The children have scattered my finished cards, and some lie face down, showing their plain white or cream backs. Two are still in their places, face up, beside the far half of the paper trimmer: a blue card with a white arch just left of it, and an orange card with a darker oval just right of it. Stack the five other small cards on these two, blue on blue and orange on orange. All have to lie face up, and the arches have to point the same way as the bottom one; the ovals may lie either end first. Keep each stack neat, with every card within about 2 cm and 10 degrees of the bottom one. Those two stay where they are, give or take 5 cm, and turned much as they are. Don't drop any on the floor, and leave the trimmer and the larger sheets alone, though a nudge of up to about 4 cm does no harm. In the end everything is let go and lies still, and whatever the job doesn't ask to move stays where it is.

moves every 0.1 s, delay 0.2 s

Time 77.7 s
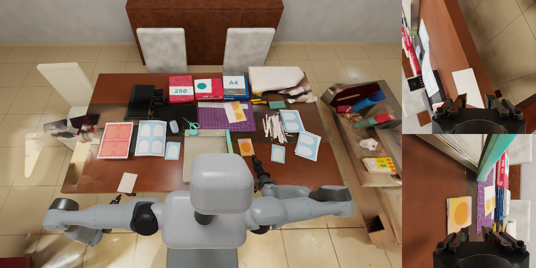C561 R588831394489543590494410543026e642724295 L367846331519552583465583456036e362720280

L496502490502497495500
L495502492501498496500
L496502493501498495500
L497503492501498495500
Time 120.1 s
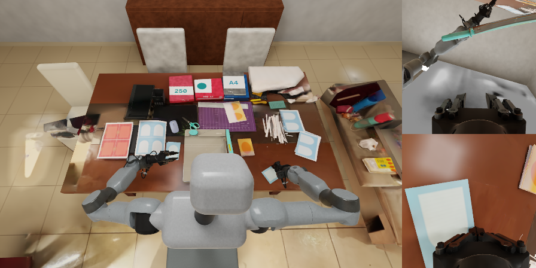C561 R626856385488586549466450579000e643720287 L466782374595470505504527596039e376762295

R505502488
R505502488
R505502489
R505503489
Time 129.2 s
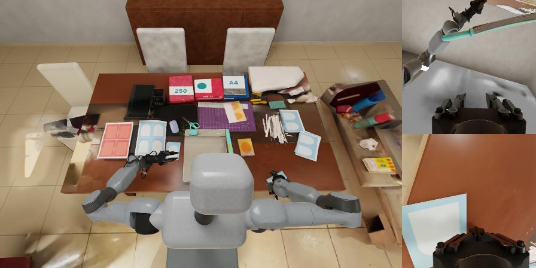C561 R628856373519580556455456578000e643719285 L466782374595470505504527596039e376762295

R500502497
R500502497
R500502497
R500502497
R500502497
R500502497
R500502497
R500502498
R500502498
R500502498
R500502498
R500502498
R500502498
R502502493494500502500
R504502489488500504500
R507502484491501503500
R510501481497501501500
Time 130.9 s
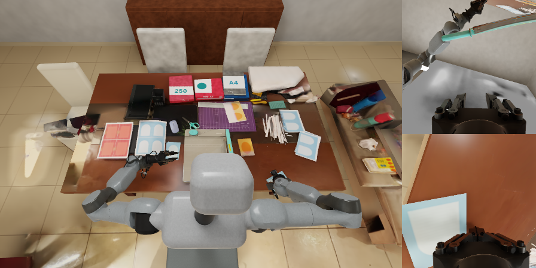C561 R628856372517583553455459579000e643719284 L466782374595470505504527596039e376762295

R512502475
R513502470
R510501476
R507501483
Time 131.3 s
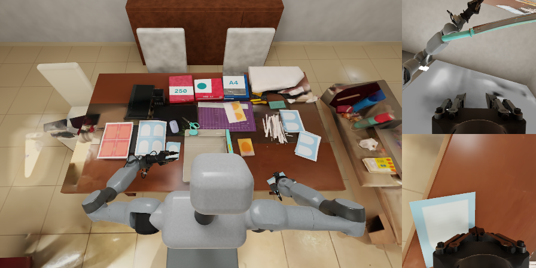C561 R631856365515586549455462581000e643718277 L466782374595470505504527596039e376762295

R503494492
R501488497
R503482494507501504514
R504478490515501509512
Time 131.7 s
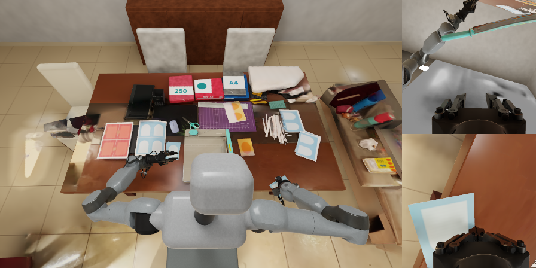C561 R632856358516587547456464582000e642716269 L466782374595470505504527596039e376762295

R511486474515503510534
R514492468515503510527
R513495468515502511518
R513497468514502511505
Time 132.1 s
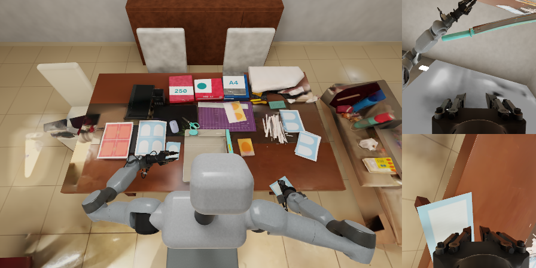C561 R632849353505578562461444574025e639713256 L466782374595470505504527596039e376762295

R513498471514501511500
R511498473514500512500
R510500485508501506500
R509500488507501505500
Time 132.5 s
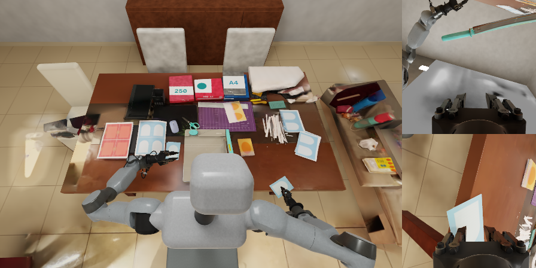C561 R634848340493564577473425560036e636714247 L466782374595470505504527596039e376762295

R504495491511499507500
R508500485509500507500
R506500494506500504500
R505499498505500503500
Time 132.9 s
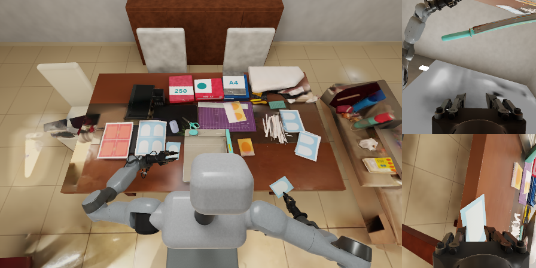C561 R635849334487555582480417552036e635719245 L466782374595470505504527596039e376762295

R504498499506500504500
R504500497506500504500
R504499499505500503500
R504499499505500503500
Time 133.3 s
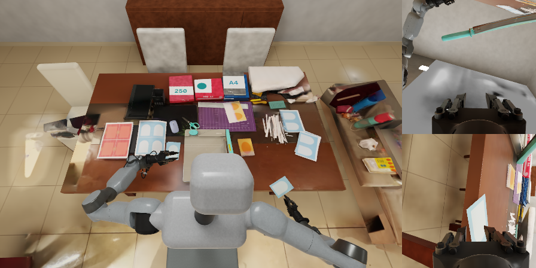C561 R636850329483548586486413546036e634725243 L466782374595470505504527596039e376762295

R503498499505500503500
R504499498505500503500
R503498502504500502500e492514489
R503498504e493509490
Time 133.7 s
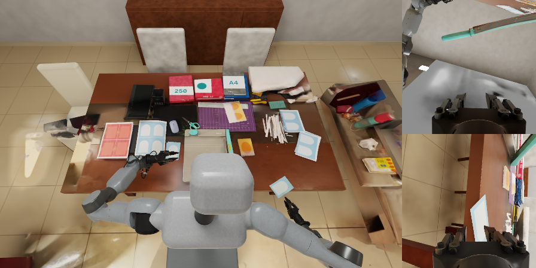C561 R637851326481544588489410543036e633729242 L466782374595470505504527596039e376762295

R503495507503501500500
R502496506
R502495506
R502496505
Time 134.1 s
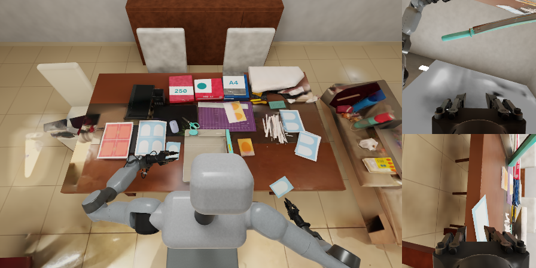C561 R637851325479542588491409541036e631733239 L466782374595470505504527596039e376762295

R501497504
R501498503
R500498502
hold
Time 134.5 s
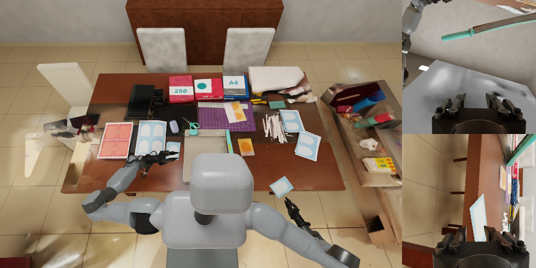C561 R637851326480541589491409540036e630733239 L466782374595470505504527596039e376762295

hold
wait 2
R500509505
R501517510
R498516519
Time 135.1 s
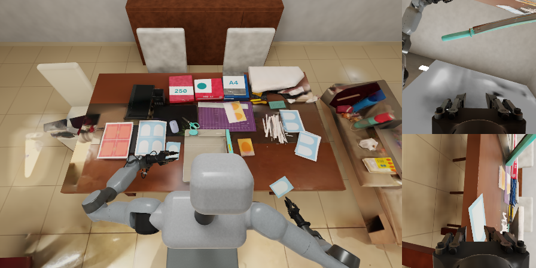C561 R637851327480540589491408539036e630734239 L466782374595470505504527596039e376762295

R495509525e494516497
R494503523e493512494
R497500518
R499498508500501500473
